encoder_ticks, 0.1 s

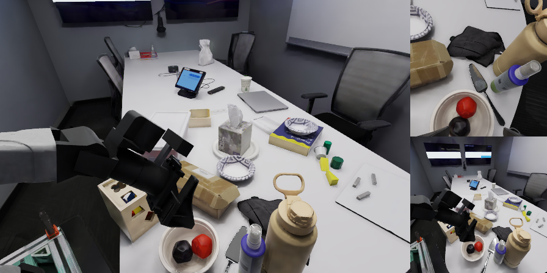R joints -6 70 51 -29 17 0, 299 -83 185, 60 -36 -72, -30 -93 22, 74. Camera 135 -328 561, 60 60 -52, 69 -72 -4
1975,2850,2627,1721,2240,2049,74

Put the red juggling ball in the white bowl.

1978,2839,2635,1701,2240,2049,74
